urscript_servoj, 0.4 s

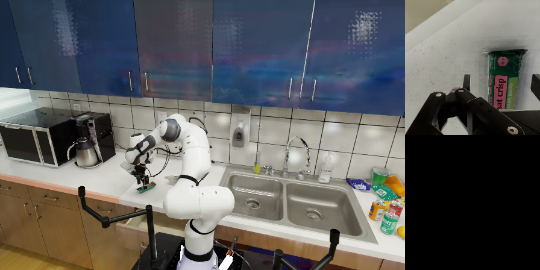R joints 21 49 33 -92 -32 130 97, 453 512 229, -2 -2 -100, 52 85 -2, 74. Camera -700 -216 1102, 89 26 -37, 28 -96 0
servoj([0.3718, 0.8550, 0.5674, -1.6020, -0.5565, 2.2665, 1.6847])
rq_move(38)

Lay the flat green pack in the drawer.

servoj([0.4037, 0.9156, 0.5365, -1.5586, -0.5807, 2.3093, 1.6931])
rq_move(36)
